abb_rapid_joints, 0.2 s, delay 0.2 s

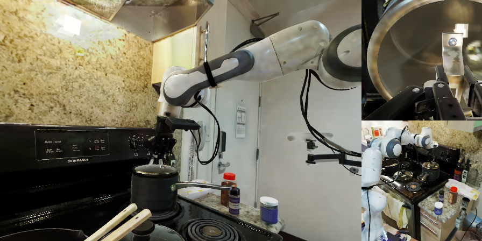R joints 3 23 -8 -86 1 121 13, 731 -58 229, 20 -6 -98, 27 96 0, 18. Camera 343 525 360, 46 -89 3, -89 -46 5
MoveAbsJ [2.7,23.3,-8.1,-85.5,1.1,121.2,12.7], vmax, fine, tool0;
g_MoveTo 18.2;

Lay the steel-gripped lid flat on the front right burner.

MoveAbsJ [2.7,22.4,-8.1,-81.6,1.2,115.6,12.5], vmax, fine, tool0;
g_MoveTo 0.0;
